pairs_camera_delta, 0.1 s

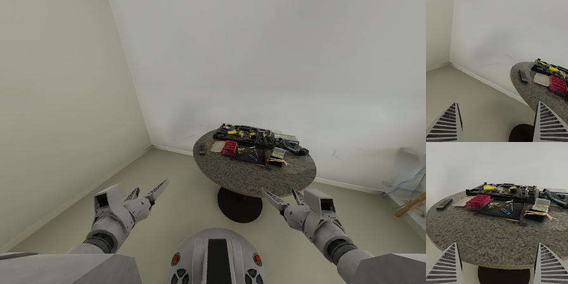R 272 203 502, -2 -13 99, 100 1 3, 119. L -249 180 498, -2 -17 99, 96 -30 -3, 119. Base. Camera 583, 0 -86 -51

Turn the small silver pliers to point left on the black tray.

R: grip=-1 | base forward=+10 left=+0 turn_left=+1.1
